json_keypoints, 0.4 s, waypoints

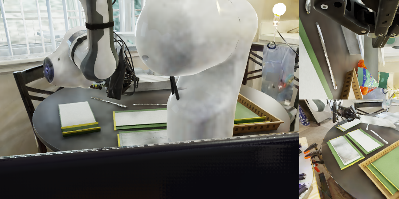R 561 52 161, 61 -75 -27, 17 -21 96, 1. Camera -407 143 433, 93 -14 -34, -15 -99 0
{"arm": {"points": [487.9, 141.6, 193.2, 558.8, 54.1, 150.3, 562.5, 49.7, 170.7]}}

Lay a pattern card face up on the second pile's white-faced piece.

{"arm": {"points": [543.6, 202.9, 187.0, 558.2, 91.6, 143.2, 560.5, 86.1, 162.7]}}
